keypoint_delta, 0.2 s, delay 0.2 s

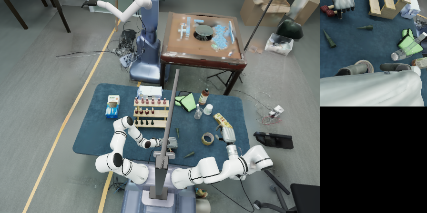R 424 1101 484, -51 75 42, 16 -40 90, 25, tips -3 100 121, -12 126 142, -19 82 91, -37 86 78, -52 84 64. L 104 1312 434, -12 99 -7, 88 14 45, 11, tips -29 96 110, -24 109 150, -7 83 92, 3 93 75, 22 92 73. Camera 1327, 2 84 54, 100 -2 0

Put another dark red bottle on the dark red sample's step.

R500500500499502495501498504t500500500i500500500 L469446536514493555531503570t500500500i500500500
